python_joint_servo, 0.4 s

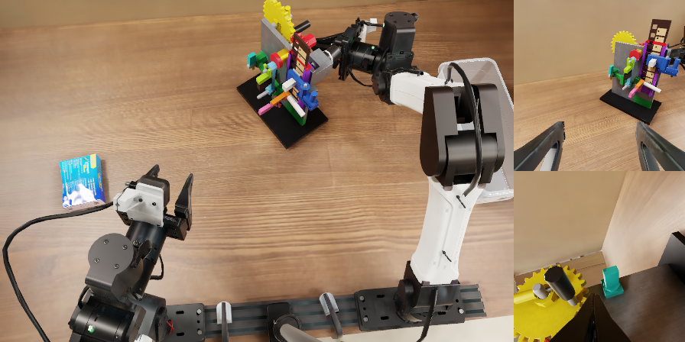R joints -1 127 79 27 -56 84, 545 -115 142, 53 82 -20, -30 -4 -95, 0. L joints -20 8 18 -17 0 0, 217 170 243, 93 -34 -14, -34 -94 0, 57. Camera -41 47 891, 37 -2 -93, -8 -100 -1
right.servo_j([-0.018, 2.221, 1.375, 0.467, -0.978, 1.461])
right.gripper.move(0.000)
left.servo_j([-0.349, 0.144, 0.309, -0.299, -0.007, 0.003])
left.gripper.move(0.057)

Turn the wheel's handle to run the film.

right.servo_j([-0.088, 2.322, 1.489, 0.371, -1.058, 1.343])
